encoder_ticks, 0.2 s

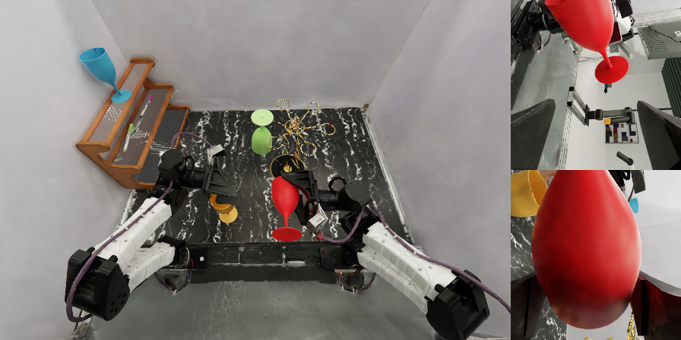R joints 31 41 15 32 -55 -72, 164 -64 259, 6 100 6, 21 -7 98, 82. L joints -17 58 32 19 81 -76, 130 80 281, -14 -99 -4, -15 -2 99, 88. Camera -126 8 851, 51 2 -86, 0 -100 -3
2398,2511,2222,2407,1421,1229,82,1853,2703,2415,2261,2965,1188,88

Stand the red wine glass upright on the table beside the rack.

2467,2552,2291,2340,1477,1114,62,1808,2719,2383,2388,2901,1039,88
